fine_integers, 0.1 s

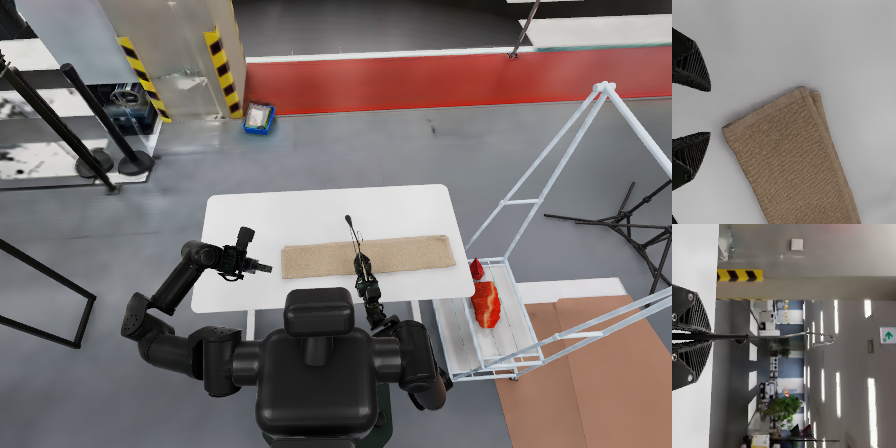R 469 -147 134, 98 17 9, 17 -99 0, 5. L 423 234 130, 28 -32 -90, -36 -91 21, 38. Camera -141 -40 1411, 51 -1 -86, -2 -100 0
46919,-14677,13361,-20281,-1767,-22306,546,42327,23428,12977,27839,-4744,4962,3834

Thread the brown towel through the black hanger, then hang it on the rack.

46940,-14472,11892,-20289,-1813,-22293,0,42330,23428,12965,27838,-4756,4969,3691
